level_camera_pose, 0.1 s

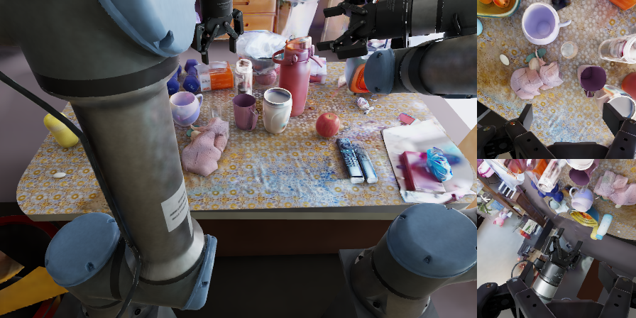R 179 278 647, -84 33 43, -24 47 -85, 82. L -55 381 721, 0 100 -1, 75 1 66, 87. Camera 657, -1 73 68, 100 1 0
R545570412416533543476547415082 L486595430500600499575501566087

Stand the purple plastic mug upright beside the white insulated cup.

R545570412416534542476547415082 L483589428500600500575500566087
